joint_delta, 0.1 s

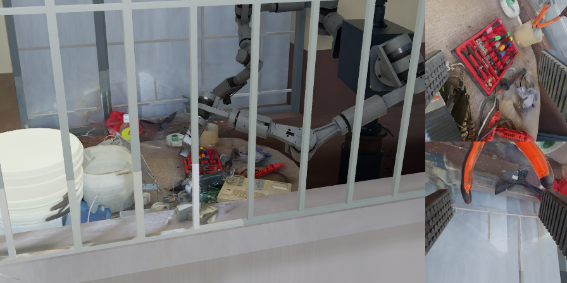R joints 0 86 -3 -78 58 108 -41, 515 -263 185, 51 -60 -62, 76 65 0, 68. L joints 26 76 -71 -47 -96 76 8, 601 145 189, 3 -85 -53, -49 -47 73, 70. Camera 666 1770 871, -8 -92 -39, -100 8 0

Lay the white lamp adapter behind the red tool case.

R500500500500500500500501 L475486531521521535621501
